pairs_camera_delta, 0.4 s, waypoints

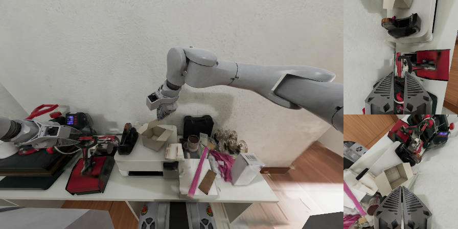R -67 22 572, -30 55 78, -56 -76 32, 1. L -493 119 542, -4 30 95, 5 95 -30, 36. Base. Camera 703, -1 -84 -54

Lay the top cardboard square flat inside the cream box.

R: position x=-9 y=+8 z=-4 rotation rx=-3.3 ry=+3.0 rz=-1.6 grip=-1 | L: position x=+1 y=+1 z=+0 rotation rx=+0.3 ry=+0.4 rz=-0.3 grip=+1 | base forward=+0 left=+0 turn_left=+0.0
